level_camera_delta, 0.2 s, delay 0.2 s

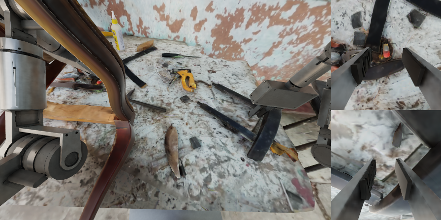R 442 423 268, -1 100 -5, 99 1 -10, 28. L -308 400 441, 13 91 39, 93 3 -38, 45. Camera 482, 7 84 53, 100 -8 0

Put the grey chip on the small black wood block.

R518515518498527500499 L500500500500500500499
